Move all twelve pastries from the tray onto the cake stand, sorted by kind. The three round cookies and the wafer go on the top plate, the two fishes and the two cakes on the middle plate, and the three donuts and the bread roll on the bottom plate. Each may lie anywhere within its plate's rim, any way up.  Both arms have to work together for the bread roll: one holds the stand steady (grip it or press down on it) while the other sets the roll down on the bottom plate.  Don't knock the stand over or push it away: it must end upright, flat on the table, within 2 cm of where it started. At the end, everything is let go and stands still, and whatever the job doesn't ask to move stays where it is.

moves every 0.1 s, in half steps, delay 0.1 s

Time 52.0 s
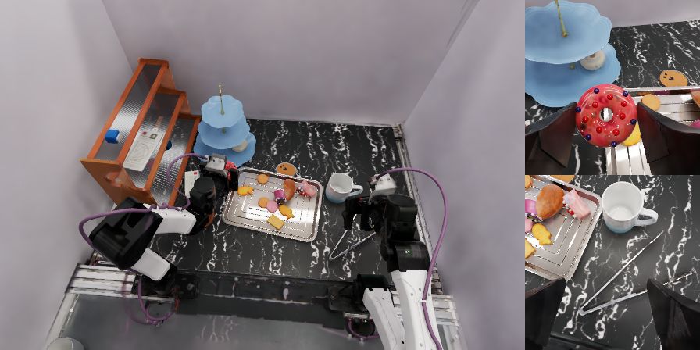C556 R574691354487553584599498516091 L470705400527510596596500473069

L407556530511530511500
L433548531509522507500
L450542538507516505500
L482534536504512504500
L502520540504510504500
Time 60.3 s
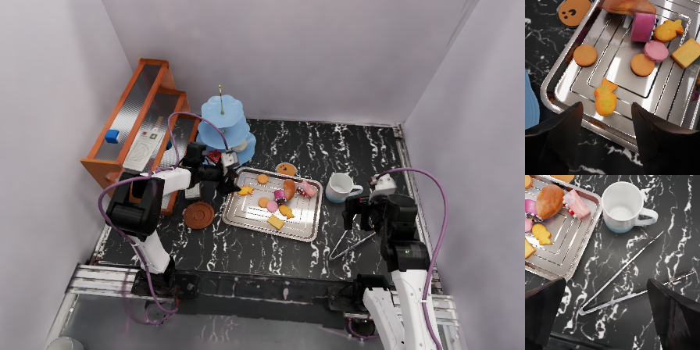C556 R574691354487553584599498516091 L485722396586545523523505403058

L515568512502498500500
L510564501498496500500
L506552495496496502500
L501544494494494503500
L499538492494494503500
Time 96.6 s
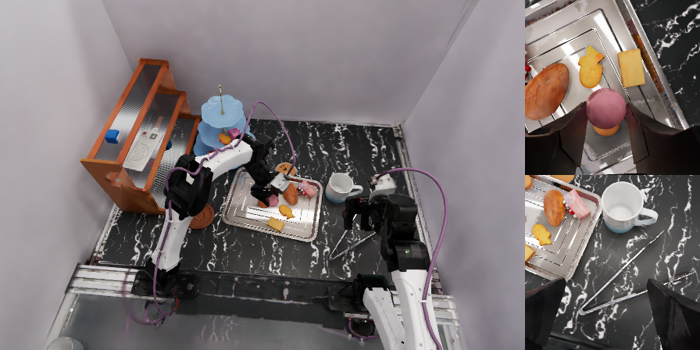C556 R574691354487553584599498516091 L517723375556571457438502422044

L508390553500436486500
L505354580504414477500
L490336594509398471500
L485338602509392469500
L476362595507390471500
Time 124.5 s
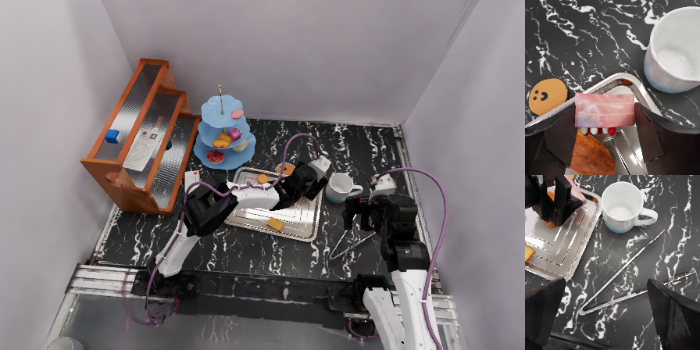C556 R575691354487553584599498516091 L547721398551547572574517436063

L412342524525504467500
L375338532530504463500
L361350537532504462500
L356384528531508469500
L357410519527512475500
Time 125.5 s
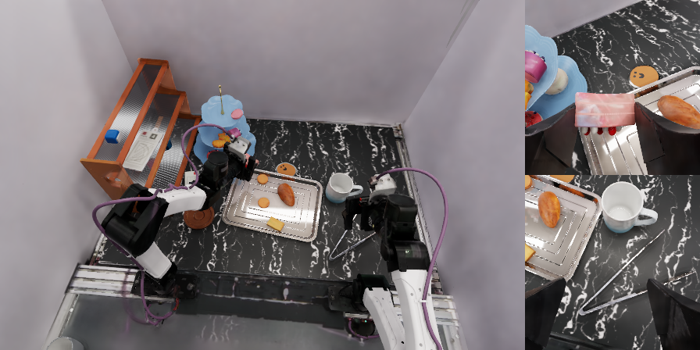C556 R575691354487553584599498516091 L484699408553519583584507445063

L373430512531518485500
L387454516523516487500
L398476521517514490500
L418484525513510493500
L433494529509508493500
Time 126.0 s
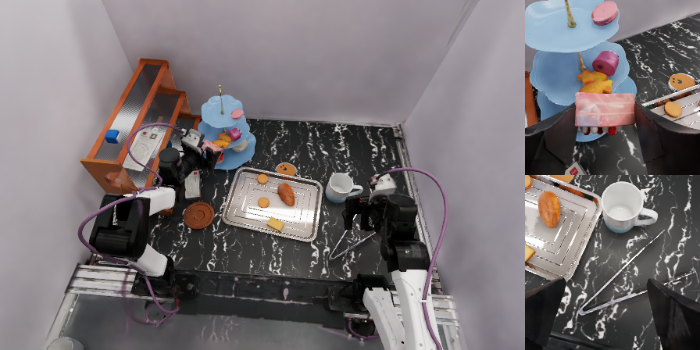C556 R575691354487553584599498516091 L457695414550507586586505450063

L459500531506506495500
L478492535506506497500
L497478528508508499500
L504466522510508499500
L507464511510508499500
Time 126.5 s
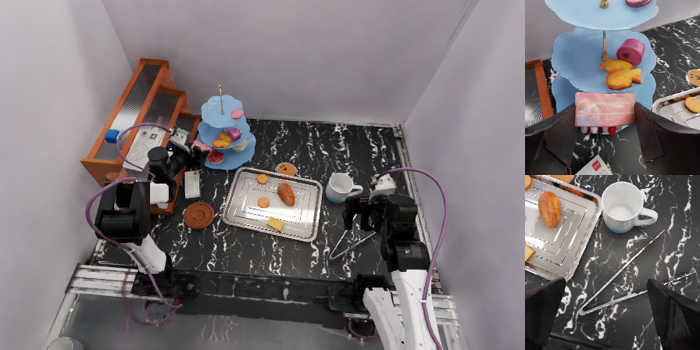C556 R575691354487553584599498516091 L448700419549508587587502451063

L507466509510506499500
L507466509508506499500
L505468510508506499500
L505472508508506499500
L504482502504504500500
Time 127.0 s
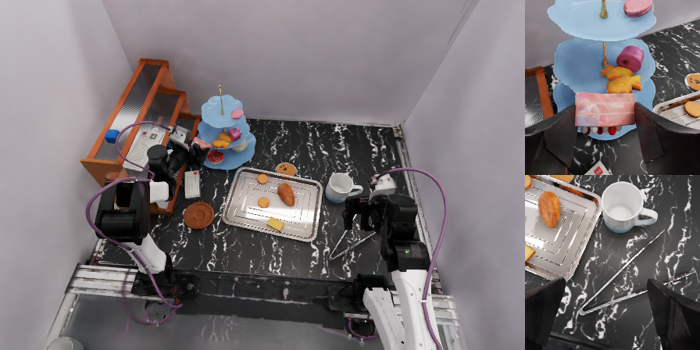C556 R575691354487553584599498516091 L448697421550505586586503450063

L502494500
hold
hold
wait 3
L502502522
L505506546
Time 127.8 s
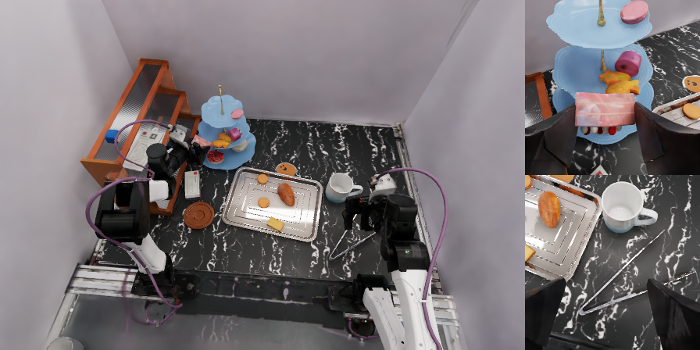C556 R575691354487553584599498516091 L449696421551504586586504449063

L511512567
L516528575494498501500
L519532564492498501500
L520528554494498501500
L514526541494496501500
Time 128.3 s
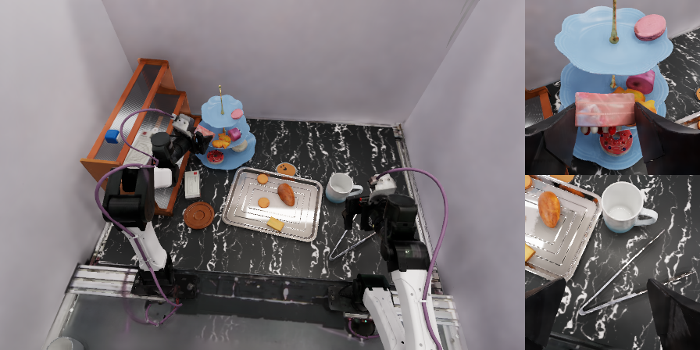C556 R575691354487553584599498516091 L451695434552502585585505448063

L510530533494496501500
L509532523494496501500
L510534517492498501500
L507530511494498501514
L507524507494498501510
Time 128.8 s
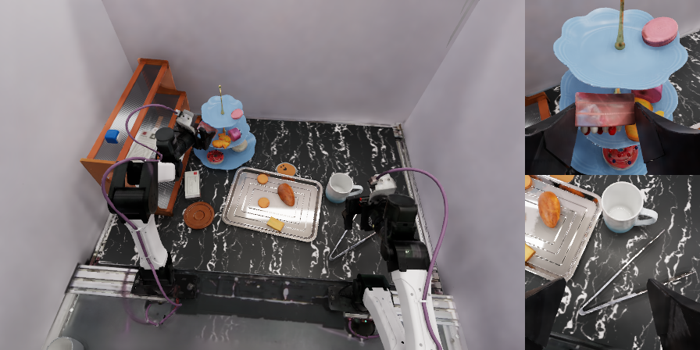C556 R575691354487553584599498516091 L452697438552502585585505448065

L506522503494496501507
L506522503494496501500
L506522501494496501500
L504522502494498501500
L502522502494498501500
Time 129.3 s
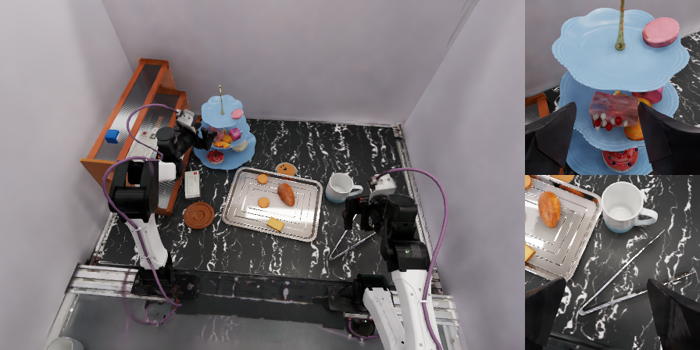C556 R575691354487553584599498516091 L452697439552502585585505448073

L500520502
L500514500
L502508500
L502502498
hold
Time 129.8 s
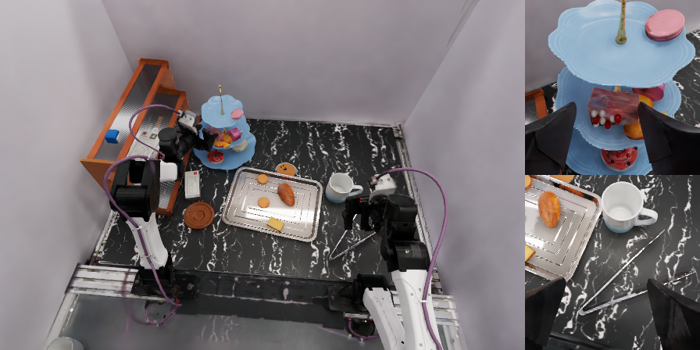C556 R575691354487553584599498516091 L452699439551504586586504449073

hold
hold
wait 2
L499480490
L496458480504502500500
L488446461502502500500
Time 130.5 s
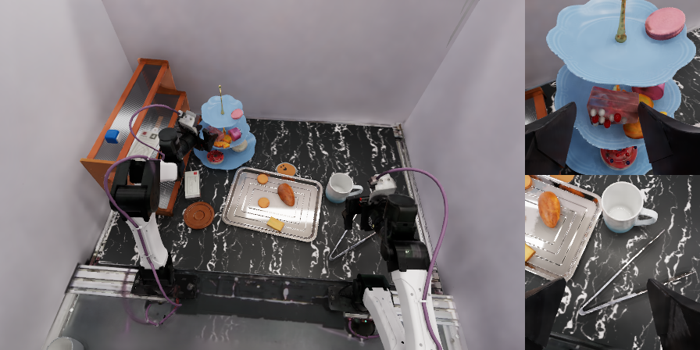C556 R575691354487553584599498516091 L452700439551506586586502449073

L478430444
L471438419500496502500
L468456405496492502500
L492496390485484508495
L516526384479478510495
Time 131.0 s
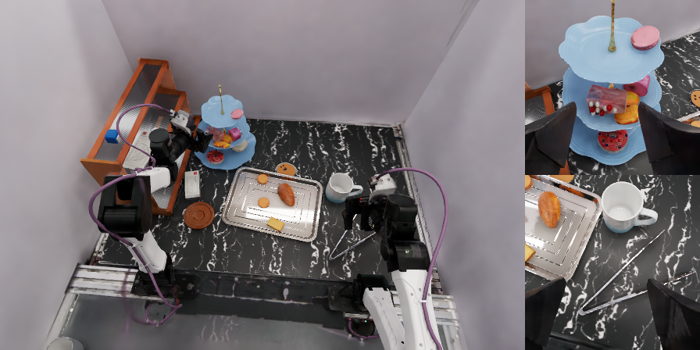C556 R575691354487553584599498516091 L450689428549505587587504451072

L548558384471474515493
L574576387466474518500
L590604406458474523500
L592626422451472527500
L599628447449474528500
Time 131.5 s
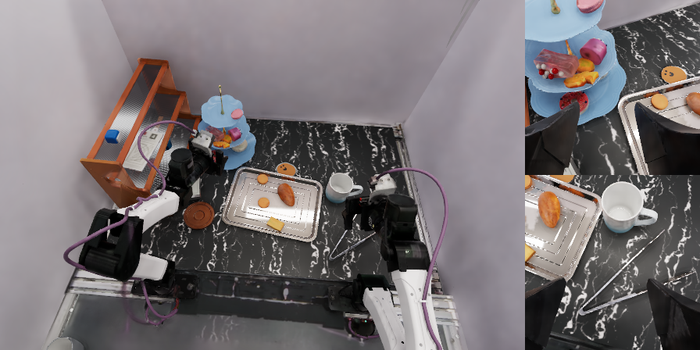C556 R575691354487553584599498516091 L471698404543525587589505455065

L603620469450476525500
L599582503462478518500
L597548526475482509500
L580532534486486501500
L568528535492488499500
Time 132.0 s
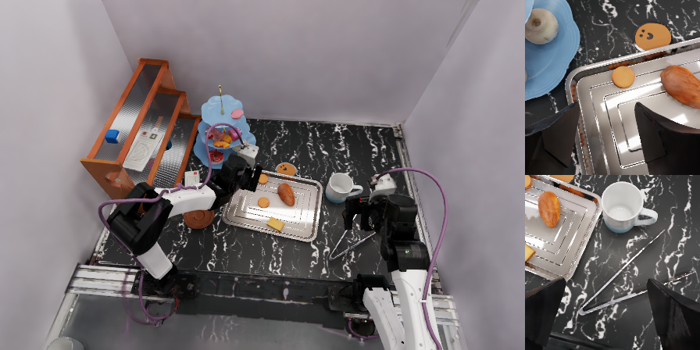C556 R575691354487553584599498516091 L495716402534551579590506457065

L551528525496492498500
L538522520498496498500
L522508514
L511494513502496496500
L507486511503494494500
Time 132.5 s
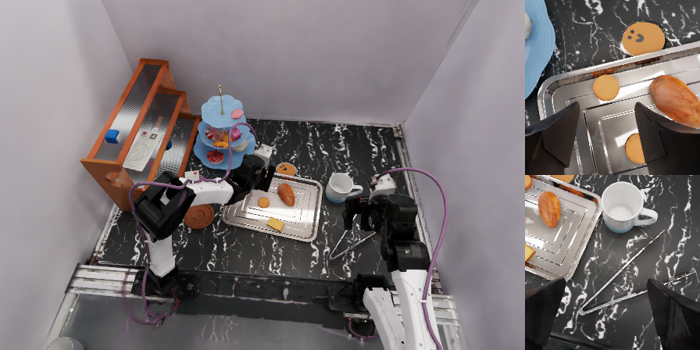C556 R575691354487553584599498516091 L502722404533555577590506457065

L505484512503496494500
L505488510504496496500
L503488510504496496500
L503490510504496496500
L503492508
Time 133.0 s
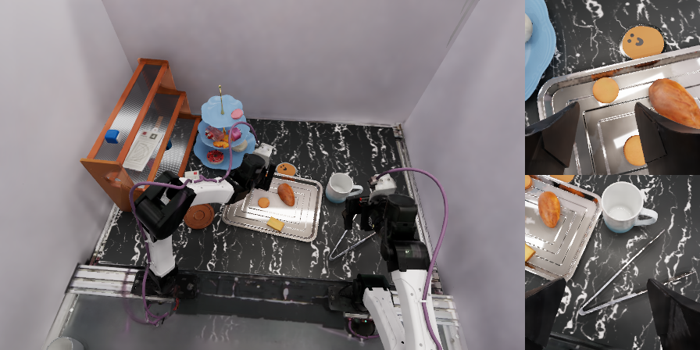C556 R575691354487553584599498516091 L503721405533554578591505458065

L502496504
L502496504
L502496504
hold
hold
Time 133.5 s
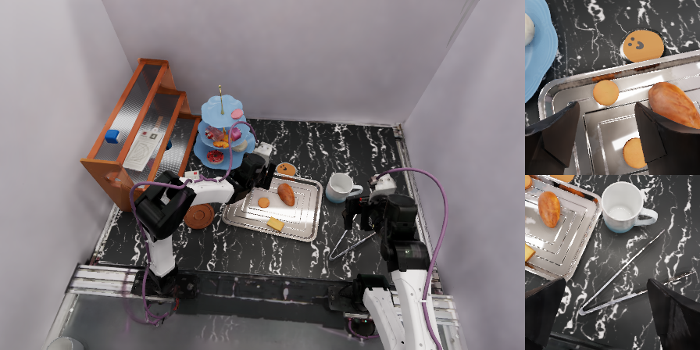C556 R575691354487553584599498516091 L503721406532553578591505459065

hold
hold
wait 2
L506510515504500498500
L510520533507500493500
L510546539508500495500
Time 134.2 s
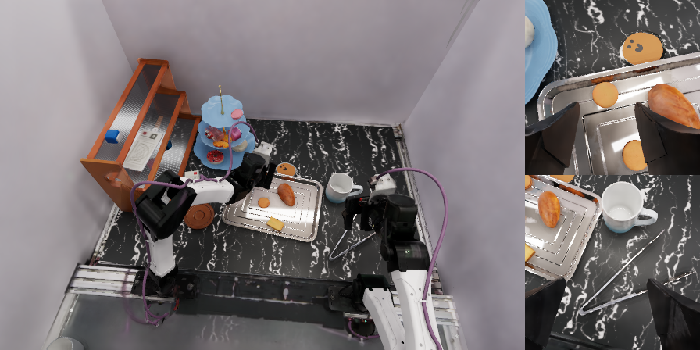C556 R575691354487553584599498516091 L504721407533552579591504459065

L506562534
L501560526502500500500
L498548520500502500500
L500534514
L499524512500504500500
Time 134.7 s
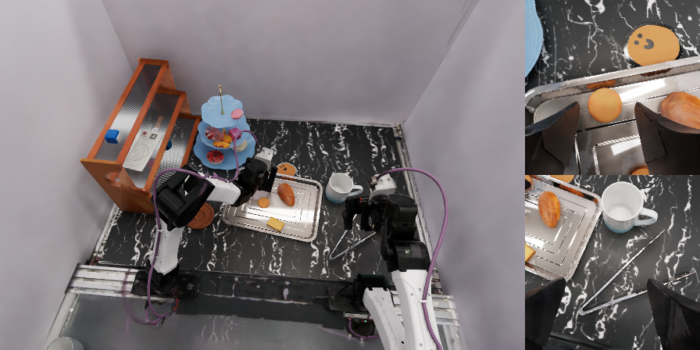C556 R575691354487553584599498516091 L505734411531552579592504461065

L499518508
L499516506498504502500
L498510504
L498508502
L496504500498504502495
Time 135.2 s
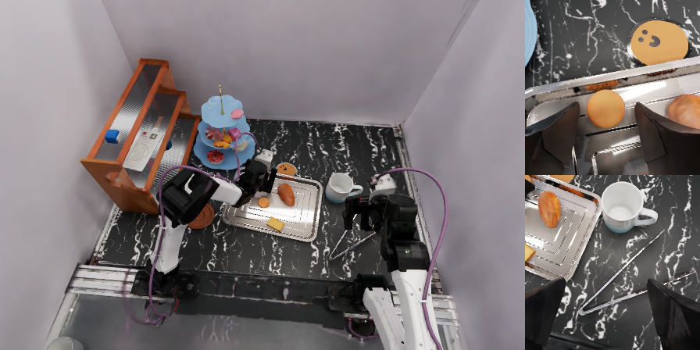C556 R575691354487553584599498516091 L505737412531552580592504461065

L496504500498504502495
L496504500498504502490
L496504500498504502490
L496504500498504502490
L498504498498504502490
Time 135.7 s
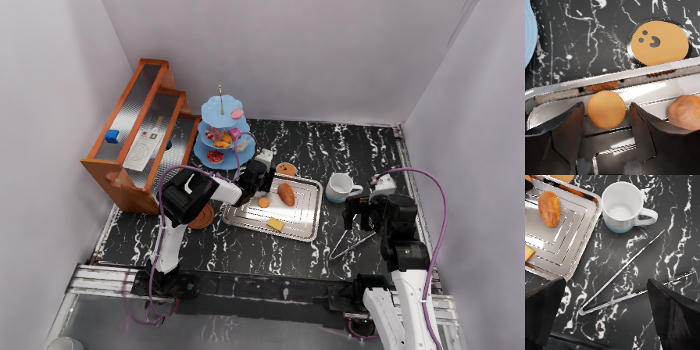C556 R575691354487553584599498516091 L504737412531552579592504461051

L498504498498502502490
L500504498500502500490
L498504498500500500490
L498504498500500500490
L498504498500500500495
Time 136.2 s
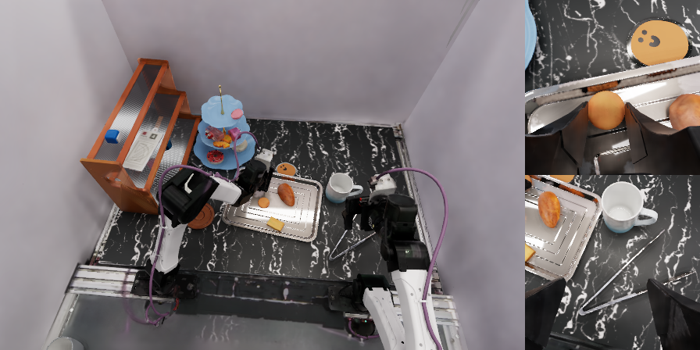C556 R575691354487553584599498516091 L505737412532552579591504460042

L498504498500500500495
L493486493496500502495
L491470489494500505505
L489448487494500505500
L489426487494500505500
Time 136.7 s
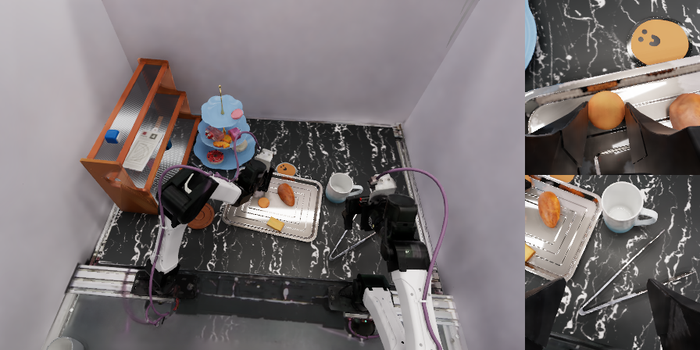C556 R575691354487553584599498516091 L504737411532554578591505459042

L500414498500500500500
L509406511508500495500
L509430511508500495500
L504454504
L500468500
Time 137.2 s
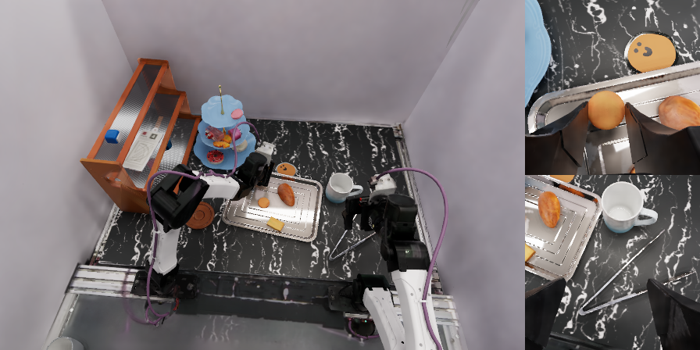C556 R575691354487553584599498516091 L504728412532554578591505459042

L500468500
L502464502
L502464502
L502464502
L504468504504498496500
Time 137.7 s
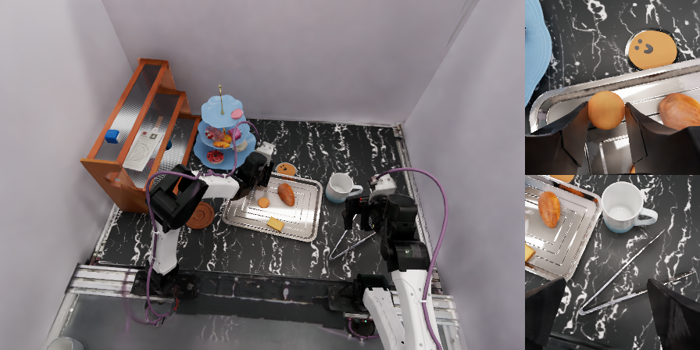C556 R575691354487553584599498516091 L504727412532555578591505459042

L502482504
hold
L498510496
L498512496
L498510498
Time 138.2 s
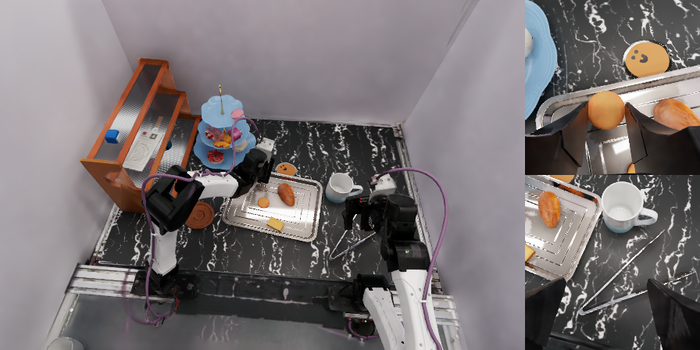C556 R575691354487553584599498516091 L505723412533552579591505459042

L498510498
L498508498
L498510498
L498508498
L498508498
L498508498
L491482487494508505500
L483456476491514507500
L460418468489526507500
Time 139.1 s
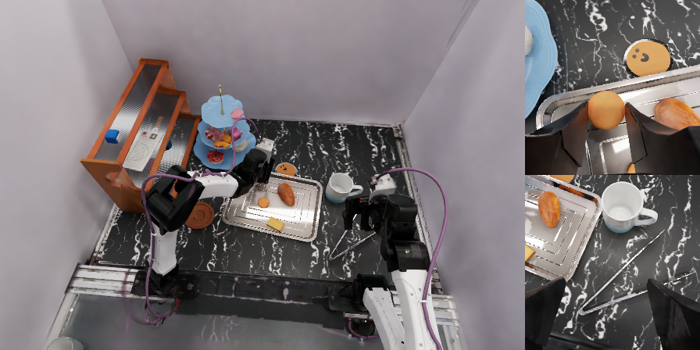C556 R575691354487553584599498516091 L503724411532556577591505459042

L443378472490536503500
L420354484494542499500
L410356488494546499500
L404372488492550499500
L402388486490552499500
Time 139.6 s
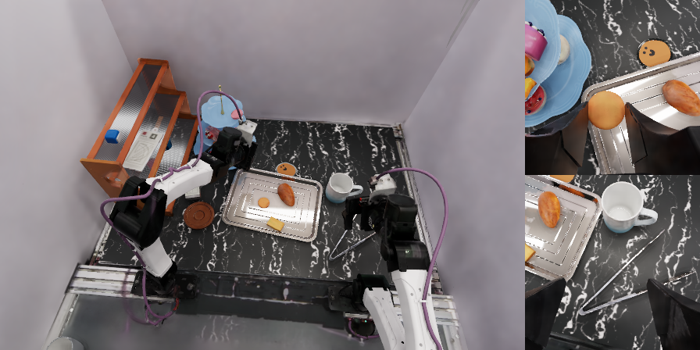C556 R575691354487553584599498516091 L485698412542556572585503448042

L399414499486550500500
L398432509484550500500
L399438531488544497500
L399448551490540497500
L419468567494530499500
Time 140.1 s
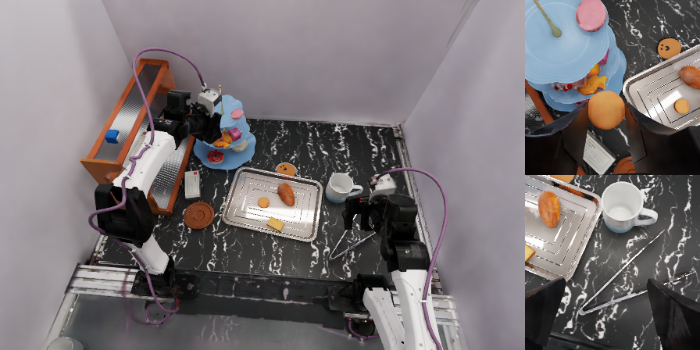C556 R575691354487553584599498516091 L459678424551557565578502437042

L438478577498524498500
L486496578502518498500
L521508580506516497500
L545524566504514498500
L556530554504514498500
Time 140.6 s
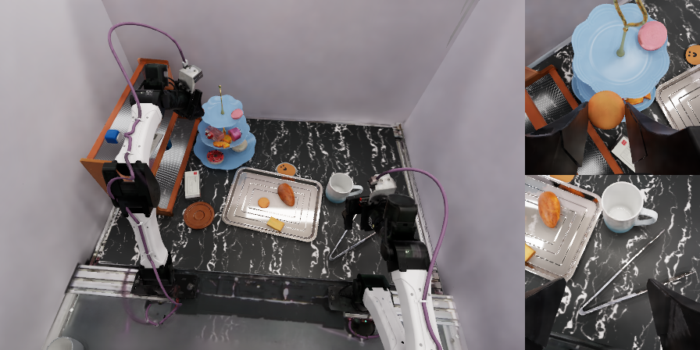C556 R575691354487553584599498516091 L449675441551556565577504436042

L554528538506512497500
L546522531508510497500
L531516525508508497500
L522522520504506496500
L517534512500506496500
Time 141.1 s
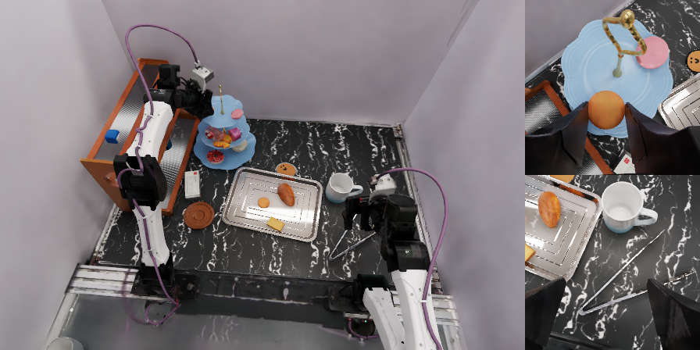C556 R575691354487553584599498516091 L456679446554555563574505432042

L517540504496506496500
L516536502496506496514
L516528502496506496510
L516520502498506496508
L516520502498506498500
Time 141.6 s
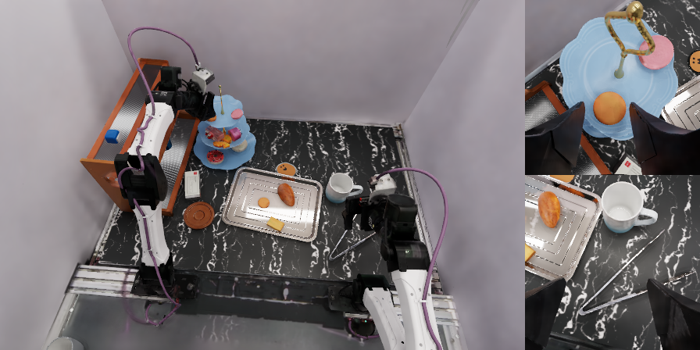C556 R575691354487553584599498516091 L456682447554556563574505433053

L516520502498506498500
L516520502498506498500
L514520500498506498500
L510516499498504498500
L506508497
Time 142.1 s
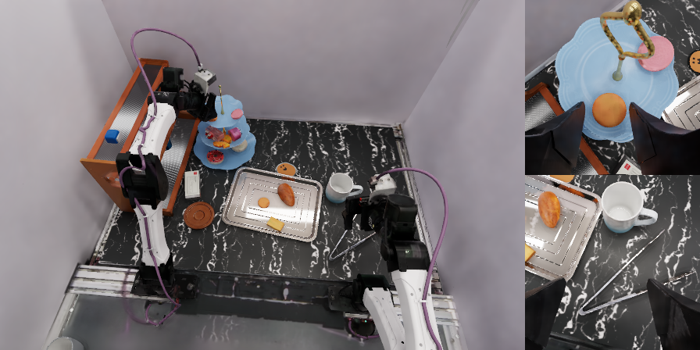C556 R575691354487553584599498516091 L457684448555556562573504432053

L506500499
L506496499
L504496498
L502498498
hold
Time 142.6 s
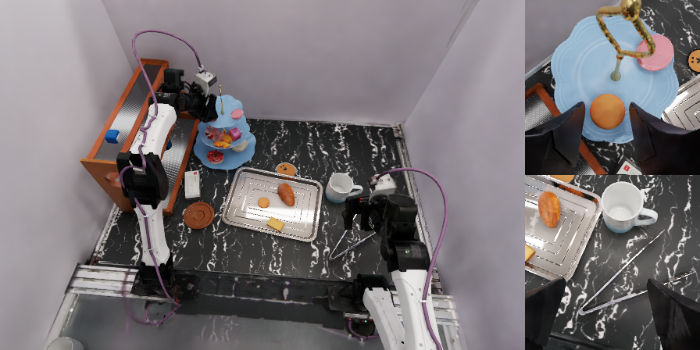C556 R575691354487553584599498516091 L458685448556556561572503431053

hold
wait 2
L497484490498502500500
L496468480
L482446464502504500500
L469418453508504499500
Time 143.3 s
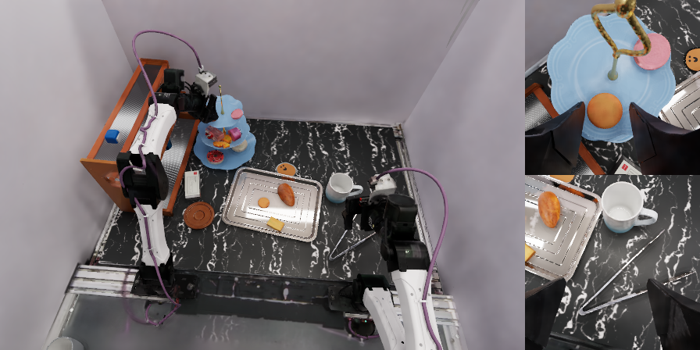C556 R575691354487553584599498516091 L458685447557557560572502430053

L451408439514500500500
L438400426519494504500
L457428402515486506521
L486458393511482509521
L524498385505478510515
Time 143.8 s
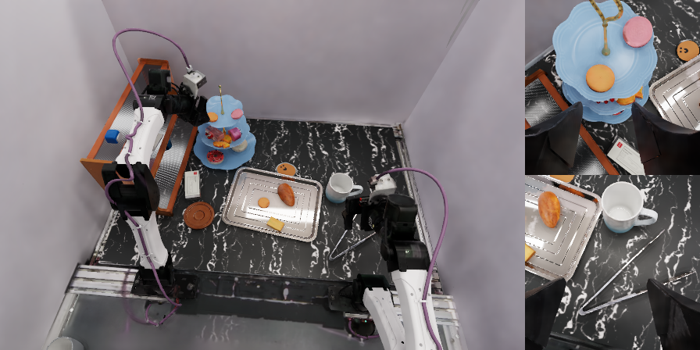C556 R575691354487553584599498516091 L452677431555556562573504432072

L552516386501474510500
L568530388497472508500
L569534394497468508500
L568538400495462509500
L568542404495460507500
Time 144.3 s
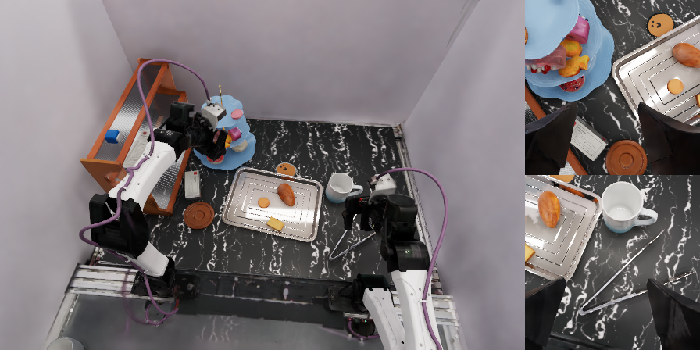C556 R575691354487553584599498516091 L470688404548564560576503435073

L571544408493458507500
L571548412492456505500
L578562417491456509500
L582578419487458511500
L582576425489462509500
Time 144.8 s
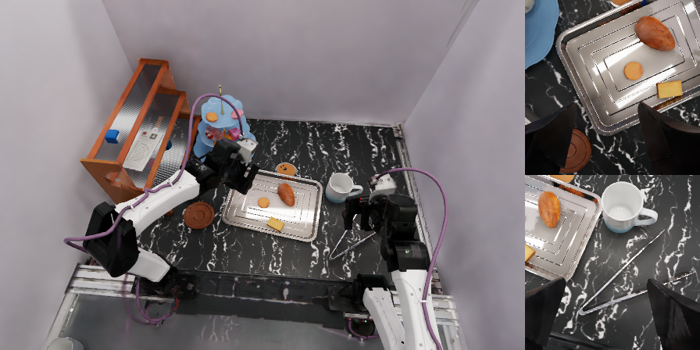C556 R575691354487553584599498516091 L492702380539573556581502441073

L581580429487464509500
L572566440493468509500
L569550448497472506500
L559530466502476504500
L556514478506480499500
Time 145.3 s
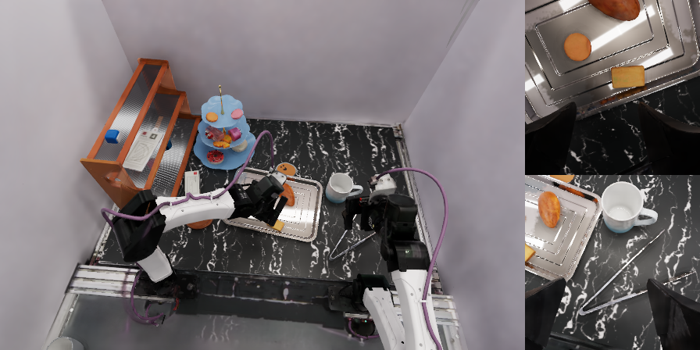C556 R575691354487553584599498516091 L510720362530582548584502445073

L543500489510484499500
L534496496510488501500
L521488508512490499500
L510480519512490499500
L503474526512488499500
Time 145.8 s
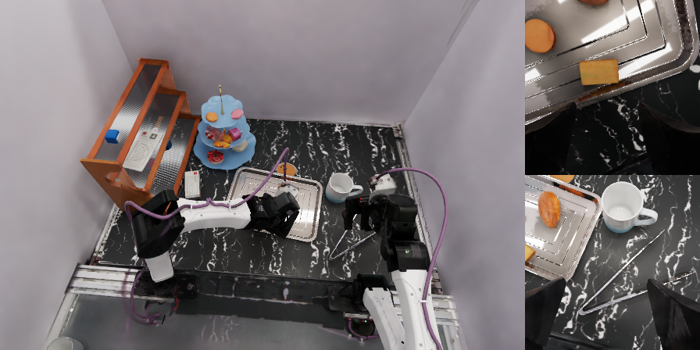C556 R575691354487553584599498516091 L516724356529583547584501446073

L501474528512488499500
L501474528512488499500
L501474528512490499500
L501478524512490501500
L496488517508492501500
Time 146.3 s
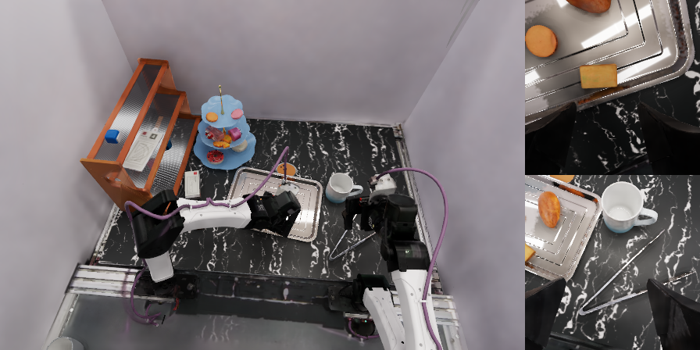C556 R575691354487553584599498516091 L517721358529581551585502448073

L493496509504496504500
L490502503
L494504499
L498504496
L498502496
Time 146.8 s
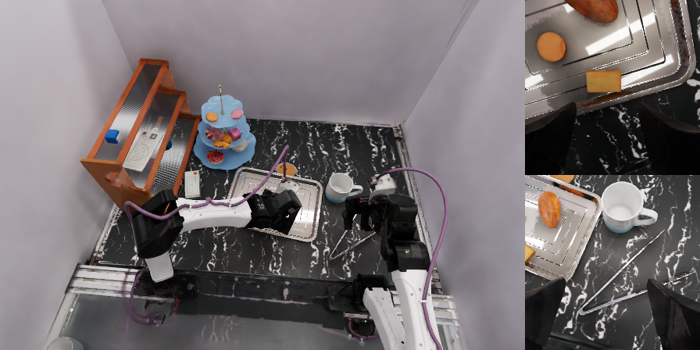C556 R575691354487553584599498516091 L516721360527580553587504450073

hold
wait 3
L511516511501502494500
L521530524505502487500
L521554528505502487500
L511578527501502494500
